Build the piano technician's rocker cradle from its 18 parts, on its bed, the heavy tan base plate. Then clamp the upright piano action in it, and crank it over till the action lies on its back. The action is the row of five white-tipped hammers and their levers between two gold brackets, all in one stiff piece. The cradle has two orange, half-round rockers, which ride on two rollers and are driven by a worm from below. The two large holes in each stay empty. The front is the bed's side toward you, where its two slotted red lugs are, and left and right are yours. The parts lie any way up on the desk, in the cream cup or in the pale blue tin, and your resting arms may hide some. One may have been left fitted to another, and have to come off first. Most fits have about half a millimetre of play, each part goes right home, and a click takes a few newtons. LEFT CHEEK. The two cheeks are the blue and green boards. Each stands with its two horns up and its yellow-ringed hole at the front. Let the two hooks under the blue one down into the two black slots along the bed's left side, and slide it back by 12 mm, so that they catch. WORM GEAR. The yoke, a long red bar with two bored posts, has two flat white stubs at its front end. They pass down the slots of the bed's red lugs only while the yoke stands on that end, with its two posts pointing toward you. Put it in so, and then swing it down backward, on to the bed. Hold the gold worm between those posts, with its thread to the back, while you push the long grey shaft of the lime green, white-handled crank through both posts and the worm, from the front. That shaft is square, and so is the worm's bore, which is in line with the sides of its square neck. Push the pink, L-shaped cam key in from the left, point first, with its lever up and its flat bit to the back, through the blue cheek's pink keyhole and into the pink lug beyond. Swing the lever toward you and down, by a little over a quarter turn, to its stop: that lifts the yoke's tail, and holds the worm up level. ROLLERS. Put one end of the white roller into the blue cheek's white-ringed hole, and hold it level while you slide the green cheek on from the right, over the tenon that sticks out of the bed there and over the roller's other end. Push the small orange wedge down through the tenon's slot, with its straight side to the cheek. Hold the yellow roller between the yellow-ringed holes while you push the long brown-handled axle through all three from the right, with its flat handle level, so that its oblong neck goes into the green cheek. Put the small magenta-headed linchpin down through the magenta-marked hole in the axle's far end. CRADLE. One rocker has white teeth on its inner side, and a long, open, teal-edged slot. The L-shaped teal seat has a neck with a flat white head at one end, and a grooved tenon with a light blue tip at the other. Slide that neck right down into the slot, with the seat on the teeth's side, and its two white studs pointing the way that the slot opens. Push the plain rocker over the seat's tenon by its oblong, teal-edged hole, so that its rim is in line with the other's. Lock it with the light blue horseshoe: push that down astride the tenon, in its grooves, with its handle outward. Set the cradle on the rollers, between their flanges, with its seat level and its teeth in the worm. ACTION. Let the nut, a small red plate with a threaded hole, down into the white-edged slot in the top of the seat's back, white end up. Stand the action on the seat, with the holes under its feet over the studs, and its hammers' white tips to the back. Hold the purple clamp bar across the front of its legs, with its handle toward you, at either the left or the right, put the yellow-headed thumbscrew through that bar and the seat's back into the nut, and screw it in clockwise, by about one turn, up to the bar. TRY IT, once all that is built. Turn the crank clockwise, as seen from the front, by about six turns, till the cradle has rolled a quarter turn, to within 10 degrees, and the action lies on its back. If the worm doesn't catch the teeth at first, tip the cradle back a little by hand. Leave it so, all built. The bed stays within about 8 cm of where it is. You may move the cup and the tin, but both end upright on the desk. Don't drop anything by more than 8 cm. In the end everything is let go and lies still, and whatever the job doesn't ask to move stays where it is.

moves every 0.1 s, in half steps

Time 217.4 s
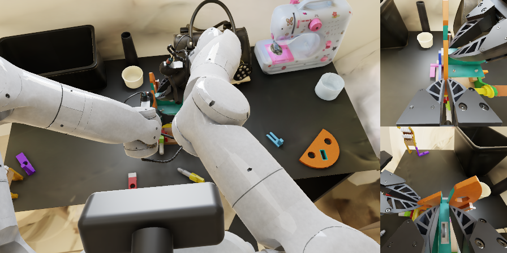C559 R477682384433574498493496600019e510602314 L475687371501576565600494505008e423578310

R498500500500500494490 L498500500500500494493
R498500500500500496490 L498500498
hold
hold
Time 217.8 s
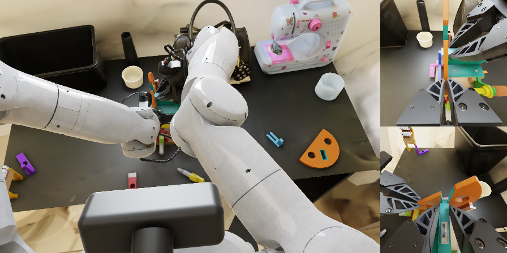C559 R477682384434575498493497600019e510602314 L475687371502576565600493505008e422578309

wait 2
R500502500500500498514
R500502500500500498508
R500500500500500500505
hold
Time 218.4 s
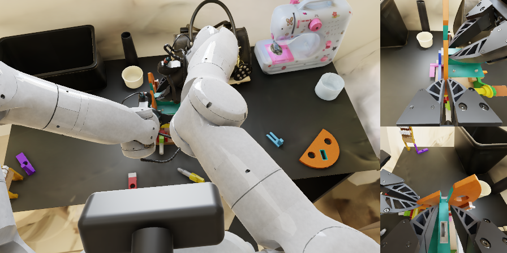C559 R477682385435576498493496600026e509602314 L475687371502576565600492505008e422578309

hold
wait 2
R504494500
R510490501
R524474501
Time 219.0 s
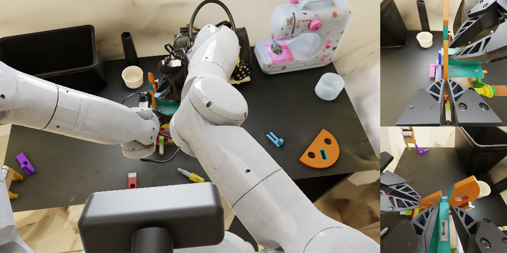C559 R478680384435576498492497600026e509600313 L475687371502576565600492505008e422578309

R536460502
R550440501500508500504
R558428495498514498500
R569422488486534495510
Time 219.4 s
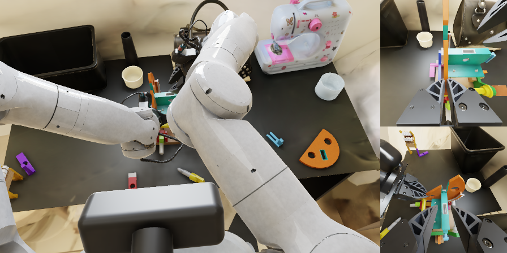C559 R490668384436577501501499600031e509590312 L475687371502576565600492505008e422578309

R575420480476550495508
R585434479466566492510
R589448479458576492506
R589470479454580491508
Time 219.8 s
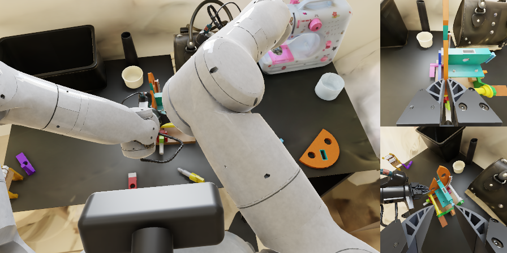C559 R507656379443582509549524584044e509576308 L475687371502576565600492505008e422578309

R589482481452580491506
R587492483455582489508
R585498485457584490505
R585506481457584490507
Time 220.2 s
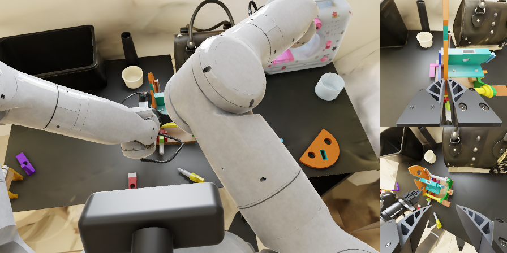C559 R524654376455588512587541527053e510575308 L475687371502576565600492505008e422578309

R585512483457584490505
R585516483461584488507
R579514482469582490500
R553512491480550493500e667330479
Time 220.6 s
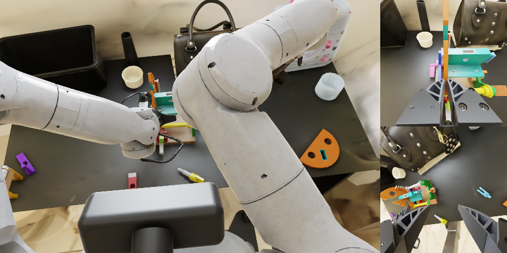C559 R542658374470595512590533471061e514574310 L475687371502576565600492505008e422578309

R543512482472568498500e692338477
R550516475462592498500e661388481
R566522464454618497509e623430489
R583532449446640497509e608456498
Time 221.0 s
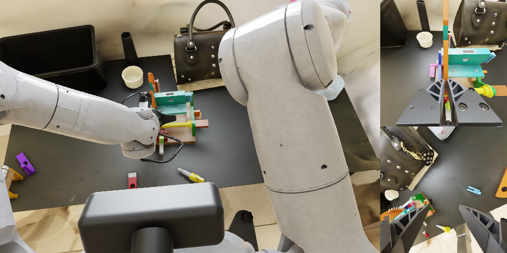C559 R553662377479596517577527443067e529561310 L475687371502576565600492505008e422578309

R598546433442658497510e604474504
R605558418438672498506e599490512
R610574404440684501508e591510521
R608586396444686503506e583530529
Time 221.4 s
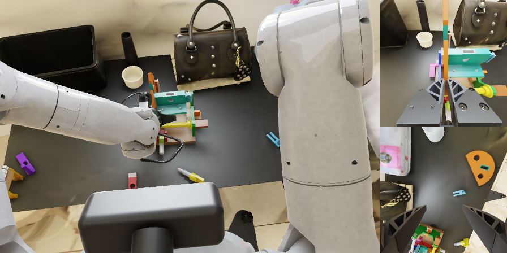C559 R573669374500599513520513403078e540561312 L475687371502576565600492505008e422578309

R602598400454670501505e570552538
R595602421468640494500e558568541
R595596453481594483500
R594588471487564479500
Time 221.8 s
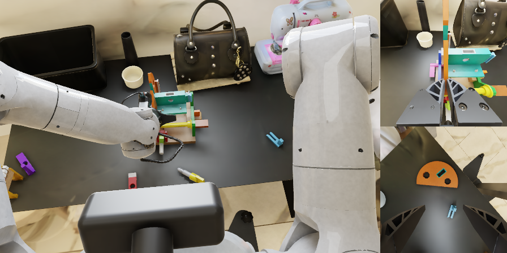C559 R593689361508599490436497423081e550574319 L475687371502576565600492505008e422578309

R584586475489546481500
R577586476489534483500
R555564483491520489500
R537544488494508494500
